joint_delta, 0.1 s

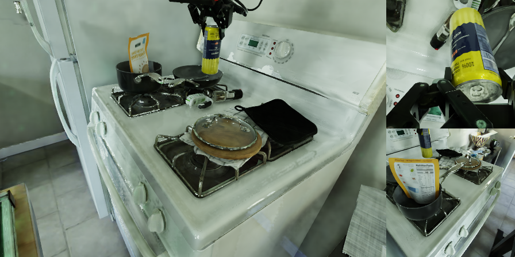R joints 19 14 -7 -94 5 134 -9, 727 167 248, 43 14 -89, -30 95 0, 58. Camera 222 -372 353, 54 65 -53, 79 -61 5

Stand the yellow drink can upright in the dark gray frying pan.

R524590503624484477549460
